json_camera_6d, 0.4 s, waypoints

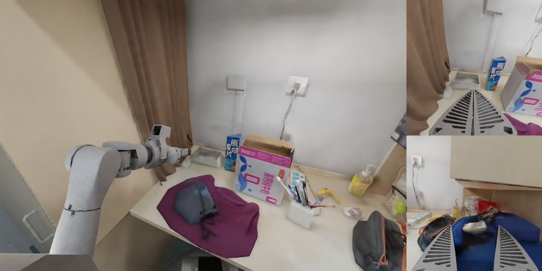R 637 386 254, 52 -33 79, 86 16 -49, 95. L -75 67 709, 41 4 91, 91 7 -41, 0. Base. Camera 647, 0 -89 -46
{"right": {"position": [0.637, 0.386, 0.254], "rotation": [-0.030, -0.931, -0.364, 0.856, 0.164, -0.491], "gripper": 0.095}, "left": {"position": [-0.075, 0.067, 0.709], "rotation": [0.082, -0.997, 0.005, 0.908, 0.072, -0.412], "gripper": 0.000}, "base": [0.000, 0.000, 0.000]}

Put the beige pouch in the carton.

{"right": {"position": [0.639, 0.387, 0.258], "rotation": [-0.025, -0.931, -0.365, 0.855, 0.169, -0.490], "gripper": 0.097}, "left": {"position": [-0.075, 0.066, 0.709], "rotation": [0.082, -0.997, 0.004, 0.908, 0.073, -0.412], "gripper": 0.000}, "base": [0.000, 0.000, 0.000]}
